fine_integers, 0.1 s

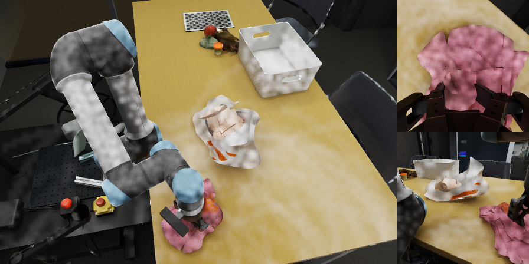R 134 -382 70, 0 0 -100, -25 97 0, 36. Camera 6 -629 945, 32 50 -80, 84 -54 0
13362,-38182,6988,-3987,31136,-70,3641

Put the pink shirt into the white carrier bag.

13359,-38175,6985,-3980,31081,40,1732
